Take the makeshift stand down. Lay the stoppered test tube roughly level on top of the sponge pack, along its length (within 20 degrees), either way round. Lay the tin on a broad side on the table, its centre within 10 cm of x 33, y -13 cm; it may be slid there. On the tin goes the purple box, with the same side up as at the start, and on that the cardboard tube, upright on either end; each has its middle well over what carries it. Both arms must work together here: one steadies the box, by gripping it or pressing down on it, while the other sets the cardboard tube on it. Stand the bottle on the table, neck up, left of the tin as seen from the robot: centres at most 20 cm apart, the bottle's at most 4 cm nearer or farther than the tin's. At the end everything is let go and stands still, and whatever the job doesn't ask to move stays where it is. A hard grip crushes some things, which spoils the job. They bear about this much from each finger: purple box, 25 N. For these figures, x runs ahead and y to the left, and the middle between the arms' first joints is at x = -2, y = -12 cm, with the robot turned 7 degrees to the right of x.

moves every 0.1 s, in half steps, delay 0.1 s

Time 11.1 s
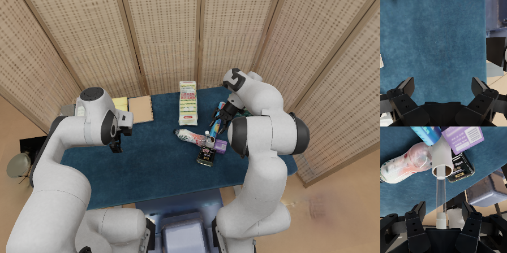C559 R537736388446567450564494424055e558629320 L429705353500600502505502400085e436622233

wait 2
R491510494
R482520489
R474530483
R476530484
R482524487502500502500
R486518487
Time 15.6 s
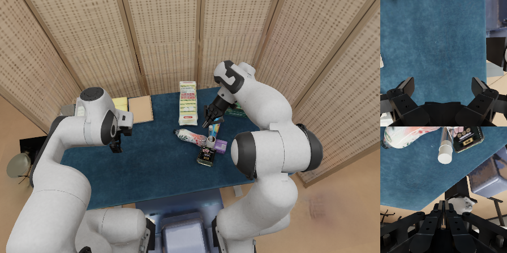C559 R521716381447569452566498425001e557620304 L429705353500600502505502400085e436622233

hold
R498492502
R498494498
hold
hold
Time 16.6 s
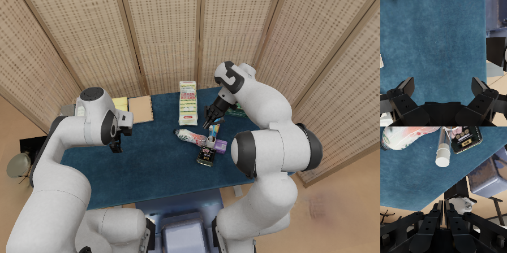C559 R523718381446569451566498425008e557621306 L429705353500600502505502400085e436622233

R547526543489502506540
R542522540491502507535
R540522537490500508527
R539524535489500506518
R542526538489502506510
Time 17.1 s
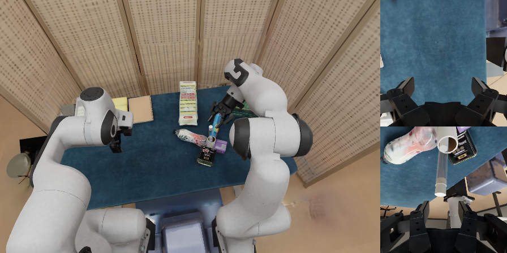C559 R534724390443562446565494424049e559628319 L429705353500600502505502400085e436622233

R525516523493500505500
R508516510495500505500
R501522506493500505500
R508534510491502505500
R510528510493500505500
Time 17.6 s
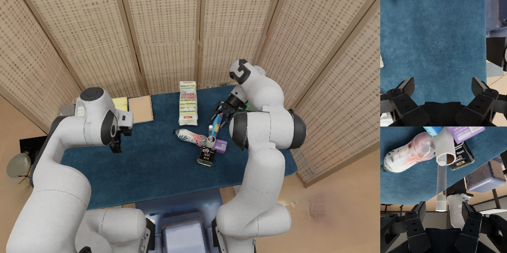C559 R539731394440556443565491424055e561636329 L429705353500600502505502400085e436622233

R505514507
R499504504498500502500
R498510502
R498512500497502504500
R498514500
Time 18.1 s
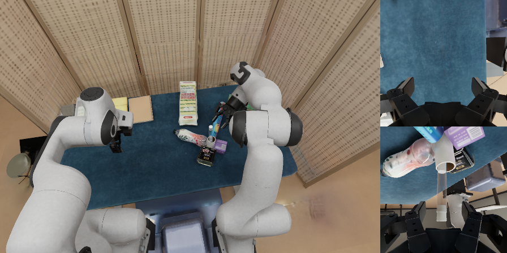C559 R540735395439553441565490424055e562640333 L429705353500600502505502400085e436622233

R498514500497500504500
R496514499
R496508501
hold
hold
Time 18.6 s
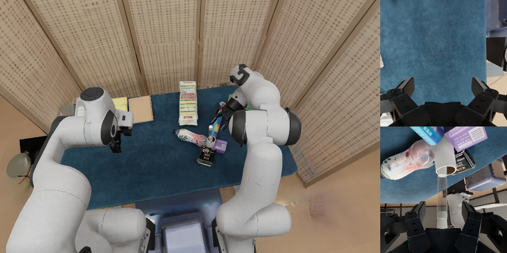C559 R540737394438551440565490425055e562641334 L429705353500600502505502400085e436622233

hold
hold
R491508492498502502500
R482516485
R475526479
R475524479
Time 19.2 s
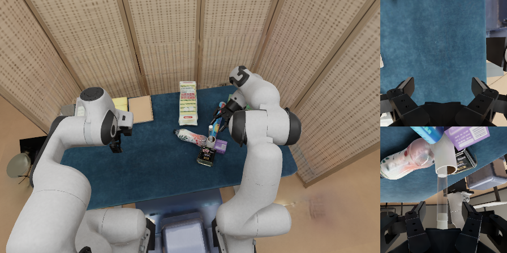C559 R538739392437550440564490424055e562641334 L429705353500600502505502400085e436622233

R479518482
R484514485500502502500
R488512490
R489510492
R491510492
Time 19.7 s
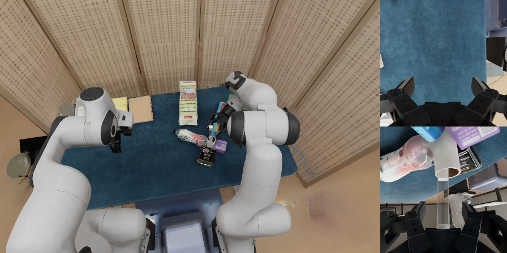C559 R533744389436549440564490424055e560640333 L429705353500600502505502400085e436622233

R489510492
R489510492
R489508492
R495504495
hold
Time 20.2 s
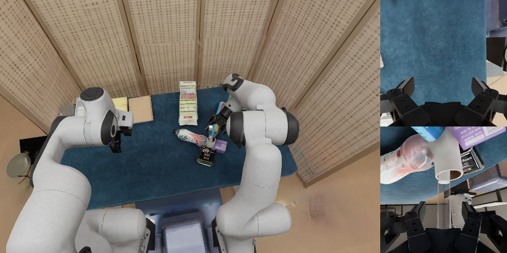C559 R531746387437549440564490424055e560640333 L429705353500600502505502400085e436622233

hold
hold
R500500500500500500460
R500500500500500500460
R500500500500500500460
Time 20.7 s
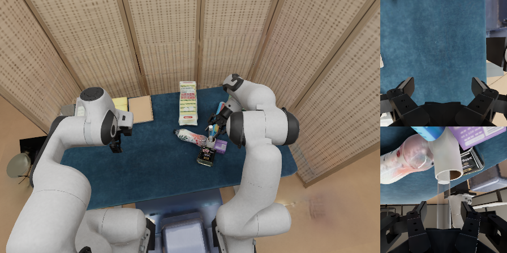C559 R531746387437549440564490424047e560640333 L429705353500600502505502400085e436622233

R500500500500500500460
R500500500500500500465
R500500500500500500474
R500500500500500500481
R500500500500500500481
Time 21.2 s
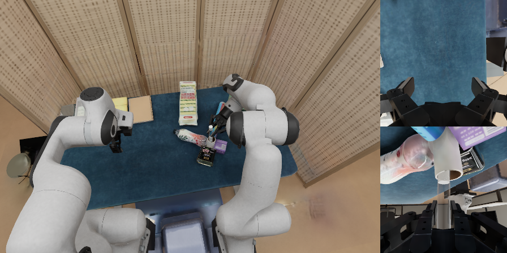C559 R531746387437549440564490424019e560640333 L429705353500600502505502400085e436622233

R500500500500500500481
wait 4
R498488500
R498476502
R495442503
R495420505
R494396509
R496388510
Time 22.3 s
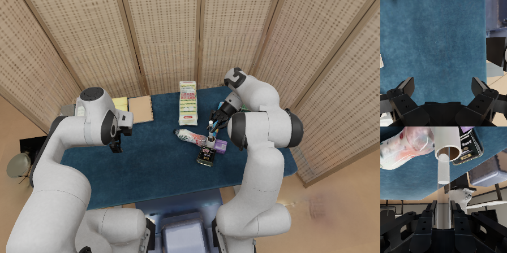C559 R530733388436549441564490424019e560636329 L429705353500600502505502400085e436622233

R494406513504496499490
R491426519509494495490
R483466526518490491490
R482490531524486490490
R482514535529484487490
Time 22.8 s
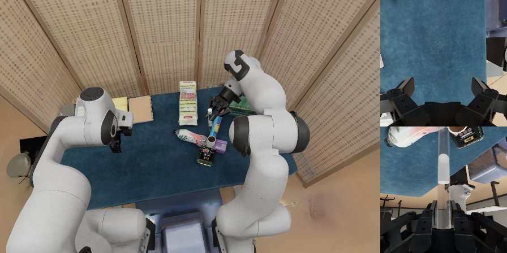C559 R527714393441558443568496426019e559630322 L429705353500600502505502400085e436622233

R481520537531484487490
R481522541533484485490
R479518539533484485490
R481520537531484487490
R481522537531484487490
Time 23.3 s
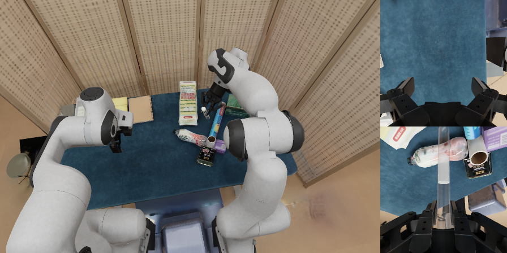C559 R521719403457579455578507438019e554628319 L429705353500600502505502400085e436622233

R483522540533484487490
R479520539533484485490
R479520537533484485490
R481522539533482485490
R481522539533484487490
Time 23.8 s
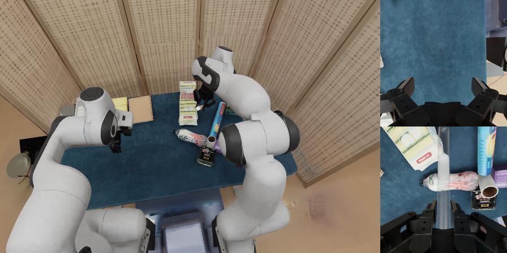C559 R516724414473593476588514454019e550627316 L429705353500600502505502400085e436622233

R481520539533484487490
R481518539533484487490
R481518539533484485490
R479520539533484485490
R479520539533484487490
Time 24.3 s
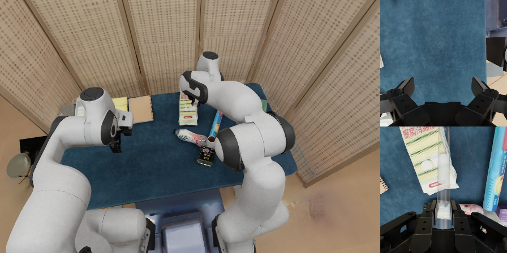C559 R511729425486599502595514473019e546626314 L429705353500600502505502400085e436622233

R479522539533484487490
R480524543533484487490
R480542543533486487490
R480554543531486487490
R489544531522490492490
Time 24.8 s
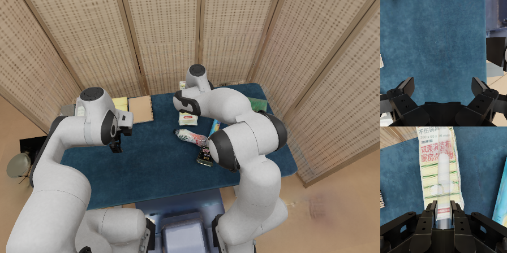C559 R505736435495596529599508491019e542628316 L429705353500600502505502400085e436622233

R490544525517494495490
R492546525517492493490
R487562528517492493490
R486548520513496496490
R495530517509498497490
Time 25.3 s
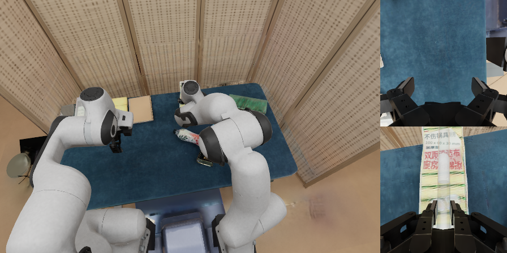C559 R502751441497590543600503500019e536635323 L429705353500600502505502400085e436622233

R498524512507498497490
R494534509505498497490
R494532511504498499490
R494518509504498499490
R497514508
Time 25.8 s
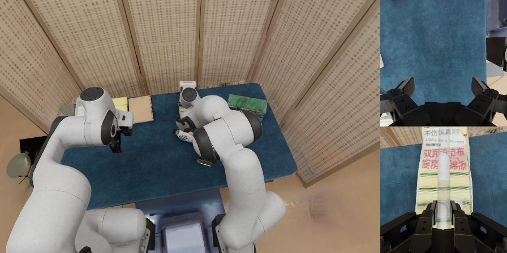C559 R501758443498588547600501502019e531640327 L429705353500600502505502400085e436622233

R499510504
R497508504
R497510504
R497516504
R497518504
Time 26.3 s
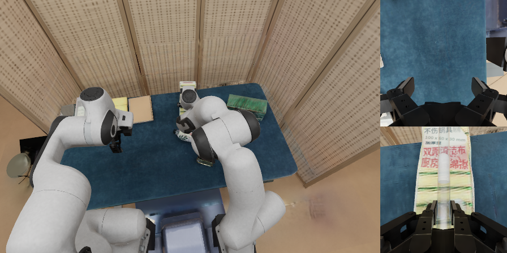C559 R501761444499588548600500502019e530642328 L429705353500600502505502400085e436622233

R499508504
hold
hold
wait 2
R498500502502500500527
R498500502502500500527
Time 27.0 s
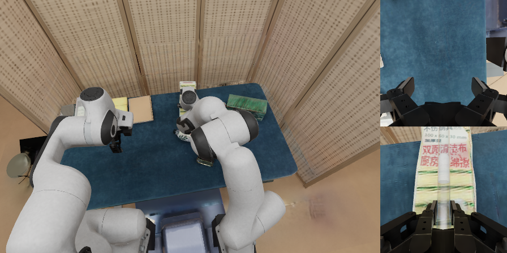C559 R501762444498588548600501502019e530643329 L429705353500600502505502400085e436622233

R500500500502500500527
R500500498500500500519
R501488496500500500511
R499478492
R501450480
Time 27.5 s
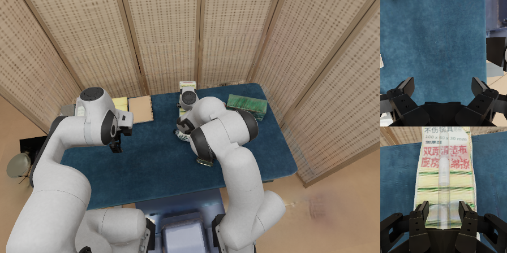C559 R501761444498587549600501502046e530642328 L429705353500600502505502400085e436622233

R503430472
R509418461496496497500
R514424454495492495500
R527450448492484490500
R536470445488480488500
